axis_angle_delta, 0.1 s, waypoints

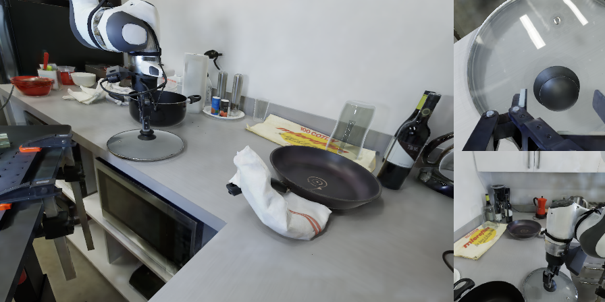R 395 220 75, -2 0 -100, 2 100 0, 73. Camera 309 -514 352, 44 79 -43, 90 -42 13

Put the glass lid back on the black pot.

position: 0.7 0.2 -1.9; rotation: -0.10 -0.71 0.69 1.5; gripper: 7.2
